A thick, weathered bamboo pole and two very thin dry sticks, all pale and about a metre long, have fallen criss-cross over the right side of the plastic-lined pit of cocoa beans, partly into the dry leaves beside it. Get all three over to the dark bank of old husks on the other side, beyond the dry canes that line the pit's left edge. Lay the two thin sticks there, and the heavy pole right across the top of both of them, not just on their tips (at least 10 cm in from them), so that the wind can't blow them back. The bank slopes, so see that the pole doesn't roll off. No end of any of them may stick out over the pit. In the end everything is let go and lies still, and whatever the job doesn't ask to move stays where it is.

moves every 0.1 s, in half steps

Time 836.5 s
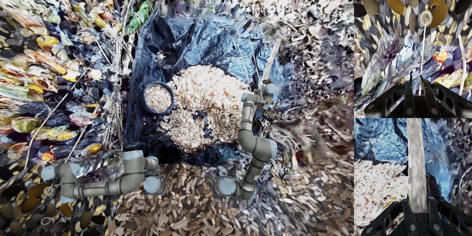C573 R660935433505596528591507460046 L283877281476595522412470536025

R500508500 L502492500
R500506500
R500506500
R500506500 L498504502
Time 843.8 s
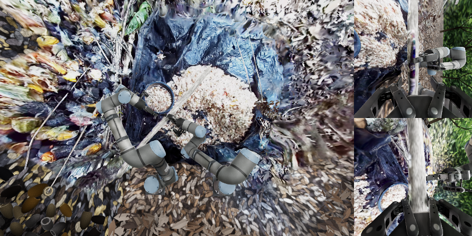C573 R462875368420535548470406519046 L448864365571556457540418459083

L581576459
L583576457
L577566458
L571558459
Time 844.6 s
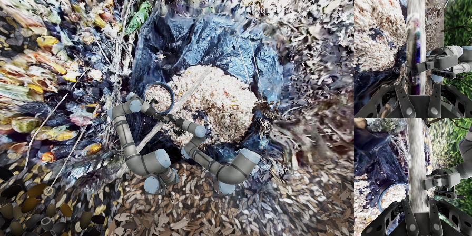C573 R462875368420535548470407520046 L462877357571556457540418459061

L511504495500500500460
L508504497500500500460
L509502495500500500460
L506500497500500500460
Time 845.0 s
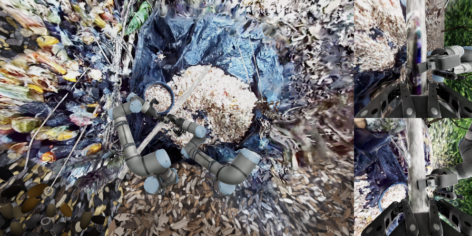C573 R462875368420536548470407520046 L463878357571557458541419459048

L506500497500500500460
L506498497
L504498498
L504498498
L504498498
L504498498
L504498498
L504498498
L504498498
L504498498
L504498498
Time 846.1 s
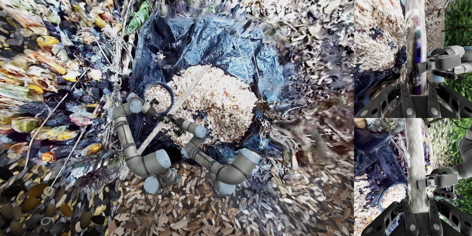C573 R462876368420536548470407520046 L463878357571557458541419459048

R500498498500500500525 L504498498
R502498498500500500525 L504498498
R502498496500500500525 L504498498
R504498496500500500525 L504498498
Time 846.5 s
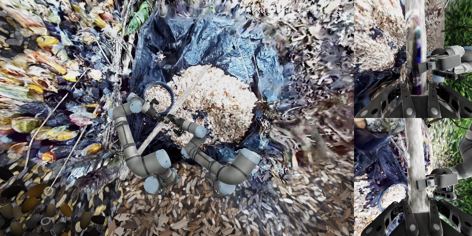C573 R462875368420535549470406520055 L463878357571557458541419459048

R517492490500500500524 L504500498
R530490481500500500507
R558478464 L490496499502498500490
R582468451 L474490497504496502490
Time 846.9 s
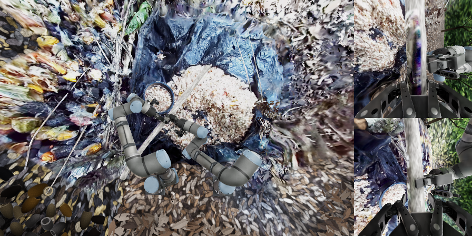C573 R466873366420535549471406519071 L463878357571557458541419459048

R614458430 L448484496508492505490
R640452413 L424478494509488507490
R664454399 L394472492513482511490
R679460389 L370466492515478514490
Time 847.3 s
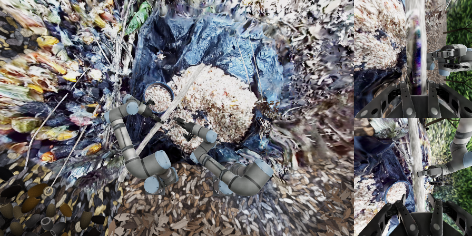C573 R479868358420535549471406519071 L457876356571559462544421458048

R686466384 L342460489518474518490
R688472380 L318454488522470521490
R673478388 L296450488523468525490
R658482399 L282448488525464527490
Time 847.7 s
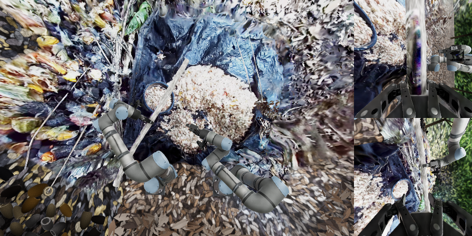C573 R504862343420535549471406519071 L435871355570568477556429458048

R628488417 L272450487525462529490
R602492433 L266452488525462531490
R567496455 L262456488523460533490
R541500472 L260460490523460533490
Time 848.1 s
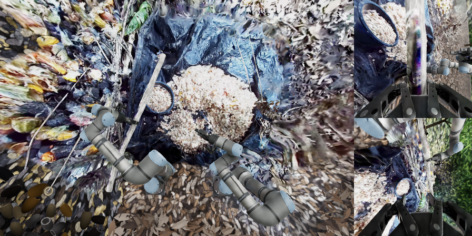C573 R517860334420535549471406519071 L408865354563577495570440461048

R522502484 L257464492520460534490
R511504493 L257466494520458534490
R504504496 L255472495518458536490
R502504500 L255476495516458536490
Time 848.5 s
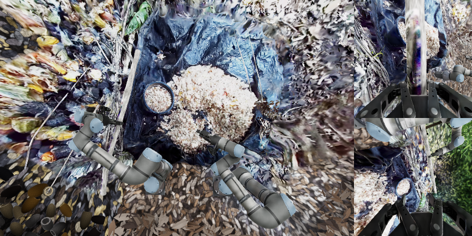C573 R519860333420535549471406519071 L379861353551585512584454470048

R500504500 L253482497514458536490
L253486499514456536490
L252490501512456538490
L250494503512456538490
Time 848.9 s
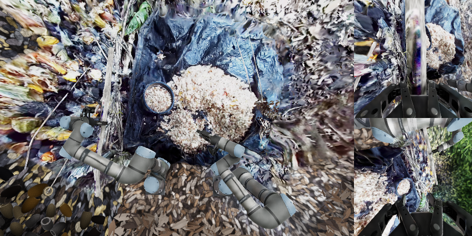C573 R519861333420535549471406519071 L350859354535591524594469483048

L250498503510456539490
L250502505510456539490
L252506507508456539490
L252510509506454539490
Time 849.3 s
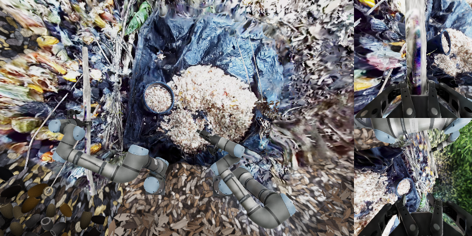C573 R519861333420535549471406520071 L321860355515593532599485500048

L256514509504454539490
L259518510504456537490
L278520510502458534490
L294520512502462532490
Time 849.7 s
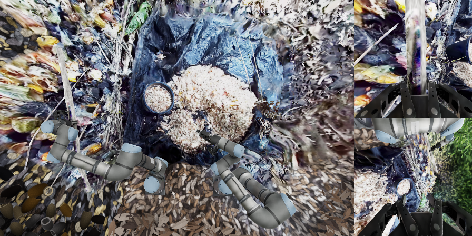C573 R519861333420535549471406519071 L293862356494594534598499518048

L320520510501466528490
L342518509499470526490
L373514506500476520490
L395512505500480516490
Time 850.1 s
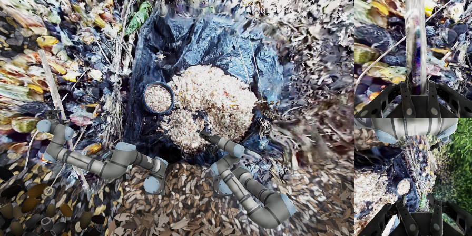C573 R519861333420535549471406519071 L276864357481593533595509529048

L427506502501486512490
L454504501499492508490
L472500499499496506490
L482500498
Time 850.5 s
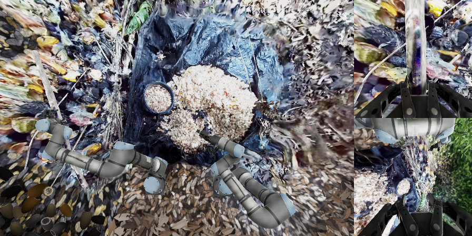C573 R519861333420535549471406519071 L268865358476592532593513534048

L488498499
L492498499
L494498497
L496498498
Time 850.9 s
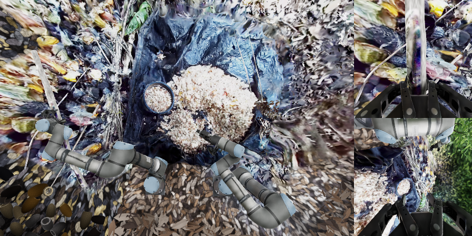C573 R519861333420535549471406519071 L267865358475591532593514534048

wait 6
L499520506
L497540512502500500490
L490574519504500500490
L487604527508500501490
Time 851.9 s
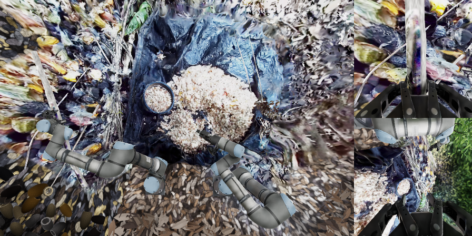C573 R519861333420535549471406519071 L266869358474591532593514534048

L484618532508500501490
L484626532508500501490
L487612529
L489596525
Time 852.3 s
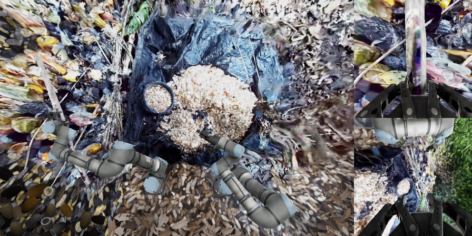C573 R519861333420535549471406519071 L263883362474590535593513535048

L492580519
L492570517
L495554513
L497544512
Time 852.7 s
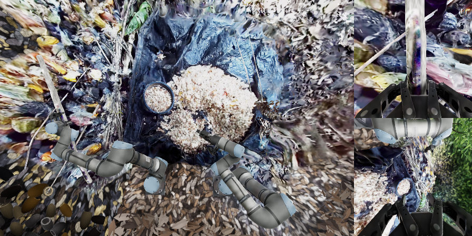C573 R519861333420535549471406519071 L262891364474590536593513535048

L499534510
L499528508
L499526506
L499524506
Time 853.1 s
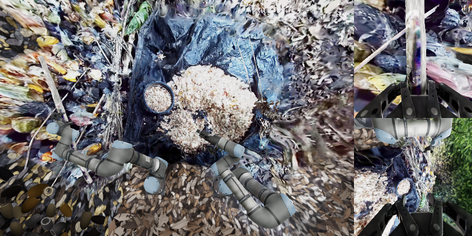C573 R519861333420535549471406519071 L262894364474590536593513535048

L500518504
L502514504
L502508504500500500517
L502506502500500500517
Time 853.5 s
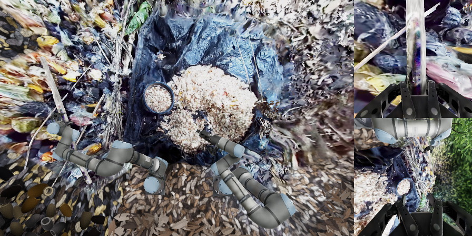C573 R519861333420535549471406519071 L262895364473589536593514535048

L504506502500500500517
L504504500500500500517
L504504500500500500514
L504500500
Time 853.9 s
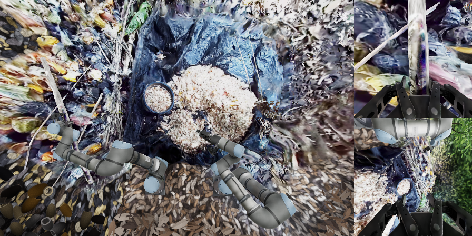C573 R519861333420535549471406519071 L262896365473589536593513535065

L507482493
L511466487
L519438476
L526416465
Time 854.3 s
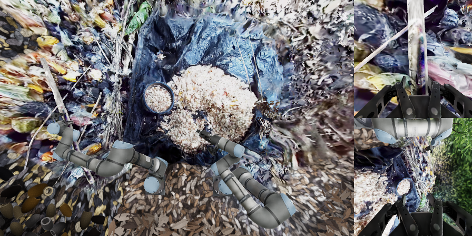C573 R519861333420535549471406519071 L263893364473589536593514535065

L535394452
L544378444
L558360434
L569346423
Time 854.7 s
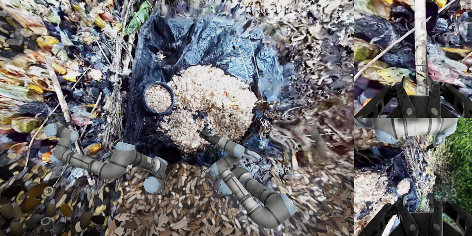C573 R519861333420535549471406519071 L268879357473589536593514535065

L571348423
L571354425
L561378438
L550400449
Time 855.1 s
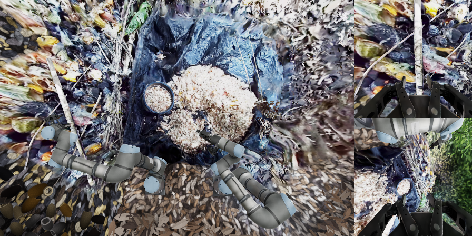C573 R519861333420535549471406519071 L276864350473589536593514535065

L534432464
L521456476
L511474487
L505486492
